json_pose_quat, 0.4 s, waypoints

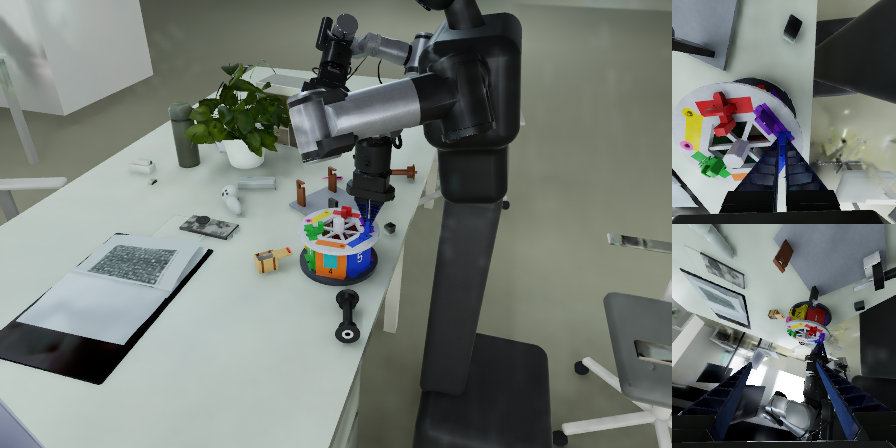R 388 -141 302, 1 72 -69, -91 -28 -30, 95. L 190 91 128, 1 -1 -100, -100 7 -1, 10. Camera -52 1177 834, 25 -80 -54, -96 -29 0
{"right": {"position": [0.388, -0.141, 0.302], "rotation": [0.332, -0.772, 0.500, 0.209], "gripper": 0.095}, "left": {"position": [0.190, 0.091, 0.128], "rotation": [0.002, 0.684, -0.730, 0.007], "gripper": 0.010}}

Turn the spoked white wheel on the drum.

{"right": {"position": [0.387, -0.141, 0.301], "rotation": [0.332, -0.772, 0.500, 0.210], "gripper": 0.096}, "left": {"position": [0.188, 0.092, 0.127], "rotation": [0.000, 0.684, -0.730, 0.005], "gripper": 0.024}}
